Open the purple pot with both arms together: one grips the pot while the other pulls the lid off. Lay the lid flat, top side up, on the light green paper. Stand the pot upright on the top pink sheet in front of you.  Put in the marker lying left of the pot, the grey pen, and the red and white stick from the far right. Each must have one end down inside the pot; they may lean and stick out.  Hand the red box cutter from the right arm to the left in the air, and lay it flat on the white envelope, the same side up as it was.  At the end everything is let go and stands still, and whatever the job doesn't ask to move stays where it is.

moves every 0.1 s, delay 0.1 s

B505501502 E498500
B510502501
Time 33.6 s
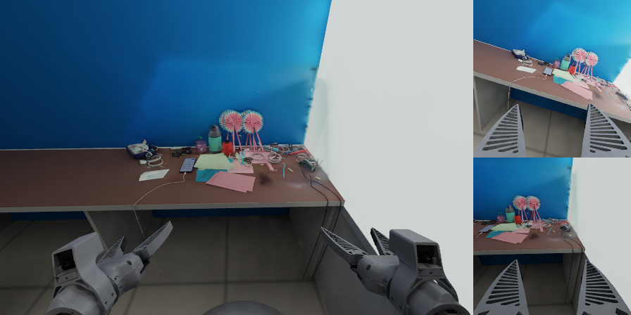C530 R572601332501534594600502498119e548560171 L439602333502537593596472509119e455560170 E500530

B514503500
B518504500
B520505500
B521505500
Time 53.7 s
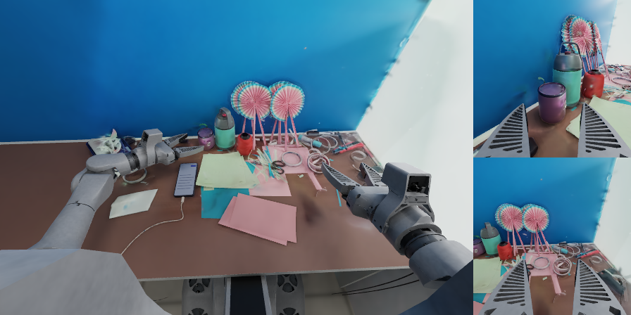C547 R575599333500534594600502499095e554558171 L456637400567530567570502429101e409585260 E500547

L524518528
L524511529
L521504527
L515501520
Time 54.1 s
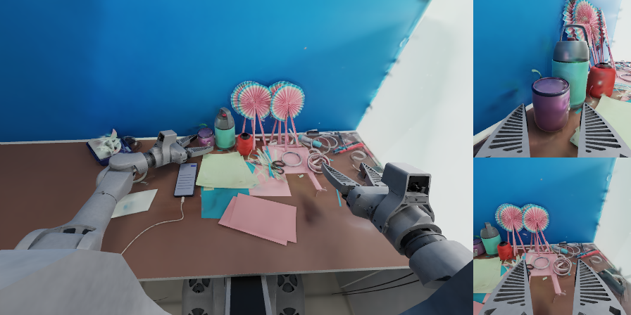C547 R575599333500534594600502499095e554558171 L465645410567531567570502429101e415585273 E500547

L512500514
L506499508
L503498504
L501498502
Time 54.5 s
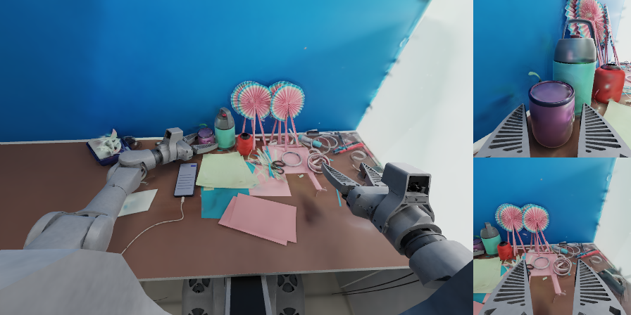C547 R575599333500534594600502499095e554558171 L469646414567530567570502429101e418583279 E500547

L501498501
hold
hold
hold
hold
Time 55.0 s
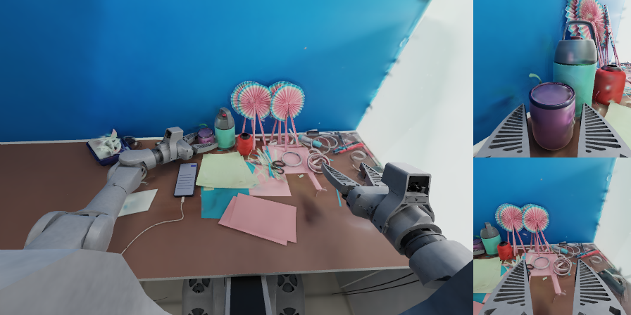C547 R575599333500534594600502499095e554558171 L469646414567530568570503429101e418583280 E500547

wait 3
L500501500500500500460
L500500500500500500460
L500500500500500500460
L500500500500500500460
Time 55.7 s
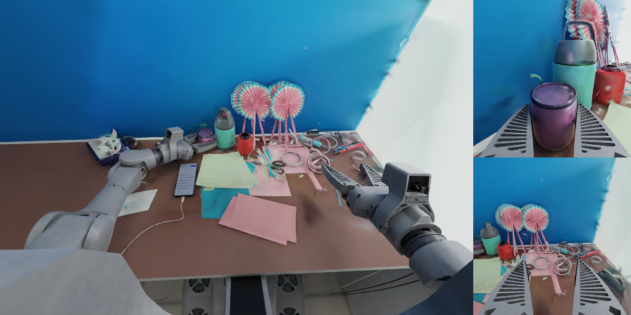C547 R575599333500534594600502499095e554558171 L469646414567530568570503429083e419583279 E500547

L500500500500500500460
L500500500500500500460
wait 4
L497492497
L493484494
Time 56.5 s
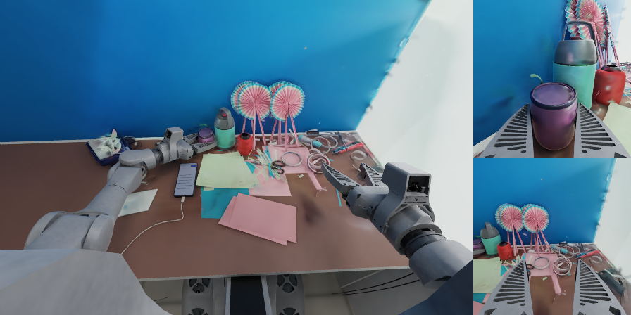C547 R575599333500534594600502499095e554558171 L469645414567530568570503429083e418584278 E500547

L492474481
L494468469500501499490
L508480450501504499490
L521493438501507499490
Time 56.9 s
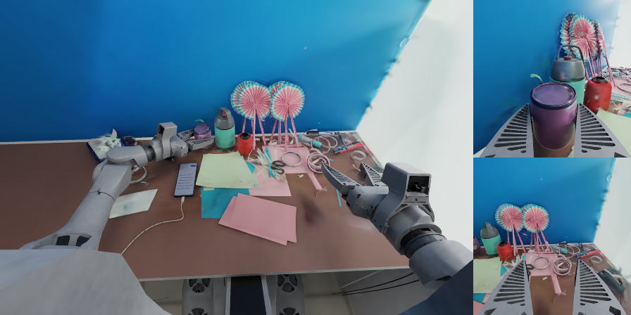C547 R574599333500534594600502499095e554558171 L467634406568529567570503428083e414587265 E500547

L529500433500507499490
L530499435501507499490
R492503498498493498500 L535500438501507499490
R485506495496487497500 L537499441501508499490
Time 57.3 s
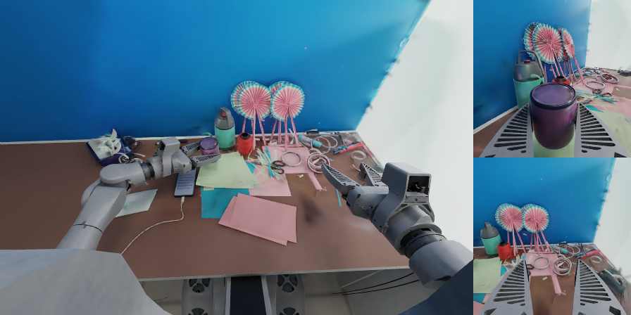C547 R574600333499535594600502501095e556559172 L479633382574527561562504422083e412590245 E500547

R474509492493479496500 L542498444500508499490
R466510491491473494500e557522513 L546499446500509499490
R462510491491469493500e570527524 L548500448499509500490
R461510491491468493500 L548500450499509500490
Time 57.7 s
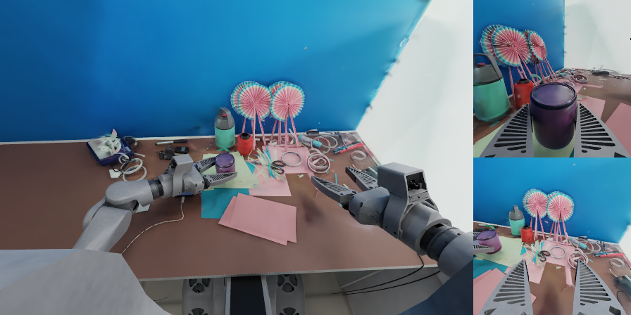C547 R564604329474546585595497531095e572564175 L496633360581527552553504415083e413590232 E500547

R463511491491469493500 L547502450499509500490
R464510491491469493500 L545504449499508500490
R466510491491469493500 L542505450499507501490
R469509492492470492500 L540506451499507501490
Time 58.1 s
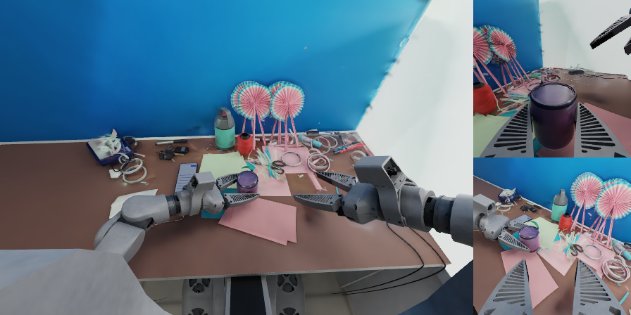C547 R550609325448559562575497566095e598573191 L513634342586528542543503410083e415589225 E500547

R474507495494474493500 L529514463499506501490
R477507496494477494500e543485567 L520521474499504500490
R484504498496483495500e530485553 L509521488
R491502501498488495500 L503517496
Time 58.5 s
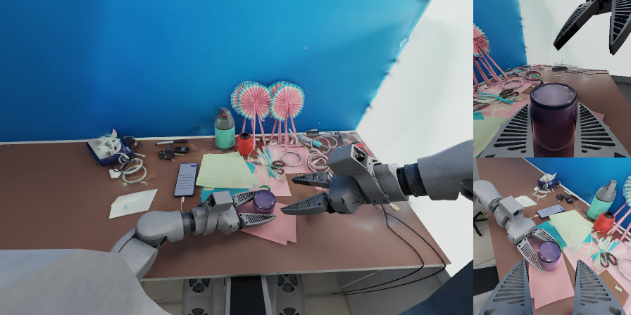C547 R536614320435570530543502590095e620571220 L526641326589530534535502406083e417590221 E500547

R495500501499494498500 L500508501
R500498503
R500498501
R499498501
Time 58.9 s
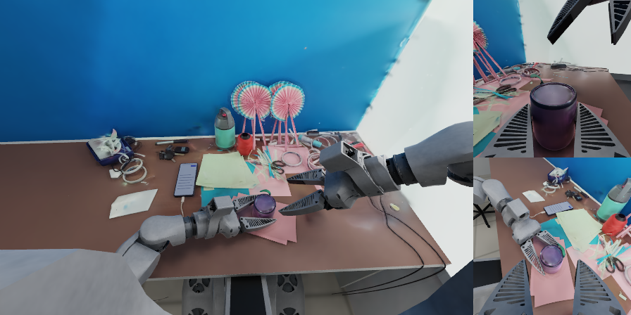C547 R535615320435572524537502593095e624568229 L527644326589530534535502406083e417590222 E500547

R499498501
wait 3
R495509502
R491519503
R487527509
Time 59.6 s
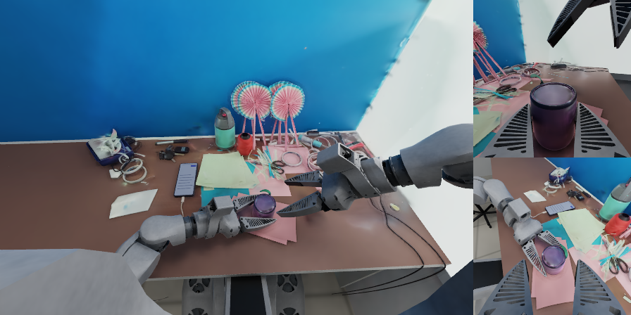C547 R533617319434572522536504593095e624569229 L527644326589530534535502406083e417590222 E500547

R483531512
R485525514
R488518515
R491511513
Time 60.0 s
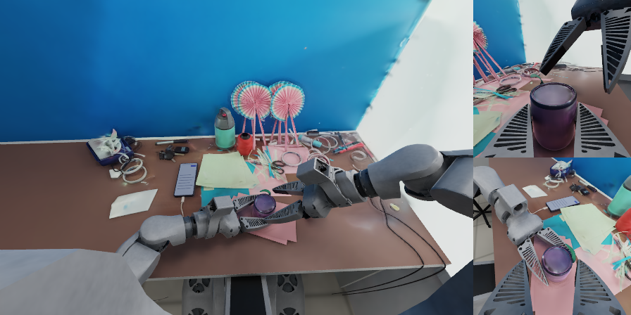C547 R525629321434572522536505593095e623571232 L527644326589530534535502406083e417590222 E500547

R494507512
R499503509
R501499507
R501499505
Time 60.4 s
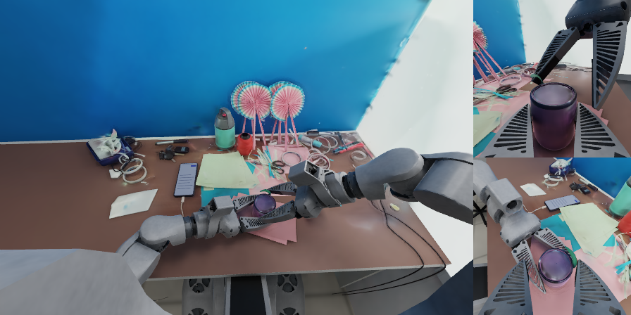C547 R523632323435572522536504593095e622573235 L527644326589530534535502406083e417590222 E500547

R501499504
R501500503
R502500503
R501500502
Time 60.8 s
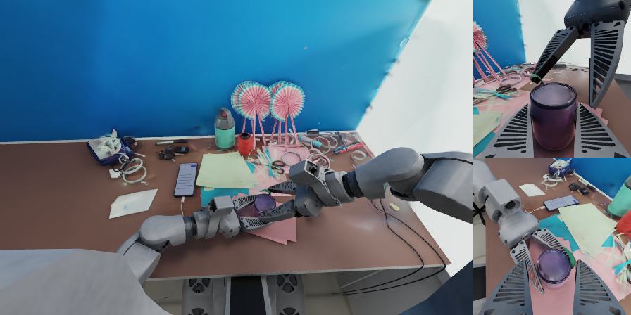C547 R523632324435572523536503593095e622573235 L527644326589530534535502406083e417590222 E500547

hold
hold
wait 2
R500500500500500500460
R500500500500500500460
